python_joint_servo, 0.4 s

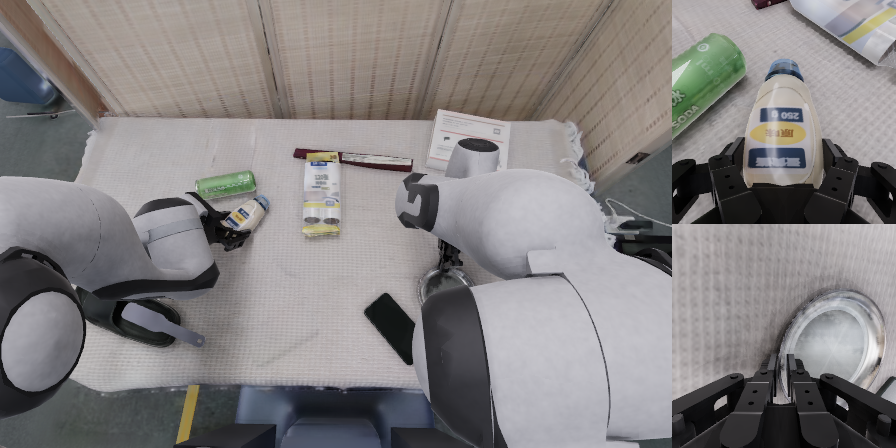R joints 23 30 -24 -123 14 127 31, 460 -270 24, -39 -1 -92, -92 -4 39, 8. L joints 11 27 -8 -130 -105 155 100, 556 242 31, 49 -42 -77, -65 -76 0, 65. Camera 196 -31 861, 40 2 -92, 2 -100 -2
right.servo_j([0.402, 0.528, -0.426, -2.150, 0.239, 2.214, 0.542])
right.gripper.move(0.008)
left.servo_j([0.190, 0.464, -0.137, -2.274, -1.824, 2.710, 1.738])
left.gripper.move(0.065)

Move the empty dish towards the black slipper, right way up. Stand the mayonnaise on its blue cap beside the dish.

right.servo_j([0.380, 0.610, -0.422, -1.990, 0.217, 1.997, 0.556])
right.gripper.move(0.000)
left.servo_j([0.183, 0.380, -0.149, -2.310, -1.726, 2.742, 1.613])
left.gripper.move(0.025)
